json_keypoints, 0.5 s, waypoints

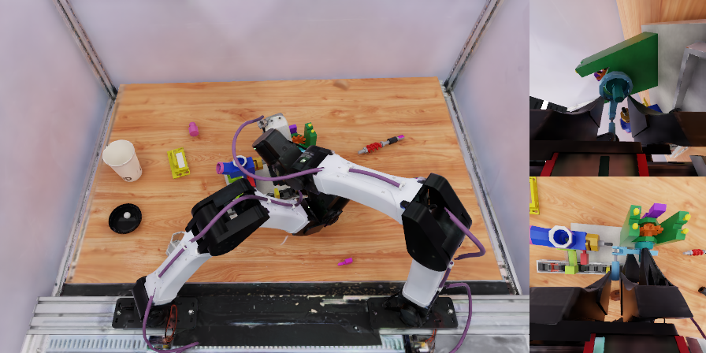R 325 -4 143, 68 17 -71, 32 -94 9, 14. L 379 -47 102, 97 17 -17, -21 30 -93, 46. Camera -179 3 955, 51 4 -86, 1 -100 -4
{"right": {"points": [243.5, -24.3, 228.4, 319.6, 11.6, 141.3, 330.7, -20.5, 144.4]}, "left": {"points": [262.2, -66.8, 121.9, 371.9, -37.2, 71.1, 385.8, -56.8, 132.7]}}

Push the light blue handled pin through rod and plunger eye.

{"right": {"points": [255.5, -18.2, 229.9, 334.7, 11.3, 144.2, 341.1, -7.5, 145.9]}, "left": {"points": [278.7, -60.0, 130.4, 389.8, -36.2, 90.4, 396.0, -42.1, 109.7]}}
